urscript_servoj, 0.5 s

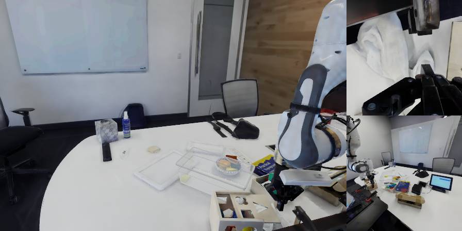R joints 9 20 6 -165 10 181 21, 284 78 131, -9 3 -100, 30 95 0, 0. Camera -152 611 669, 90 -28 -34, -29 -96 2
servoj([0.1514, 0.3575, 0.1118, -2.8884, 0.1727, 3.1611, 0.3699])
rq_move(254)

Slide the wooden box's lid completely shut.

servoj([0.2795, 0.4017, 0.0998, -2.7915, 0.2090, 3.1033, 0.4479])
rq_move(255)
